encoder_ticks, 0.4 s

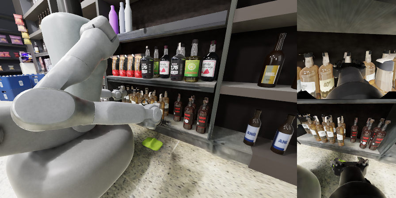R joints -107 76 56 114 8 -14 -32, 300 -342 127, 78 20 -59, 27 -96 3, 97. L joints 46 -69 -5 -72 -25 -12 -6, 699 178 229, 98 -18 -2, -18 -98 0, 29. Camera -320 -655 517, 79 54 -29, 56 -83 0
827,2914,2686,3349,2140,1886,1684,97,2570,1266,1991,1232,1768,1912,1979,29

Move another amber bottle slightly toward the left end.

827,2914,2686,3349,2140,1886,1684,97,2566,1268,1988,1225,1768,1901,1979,0
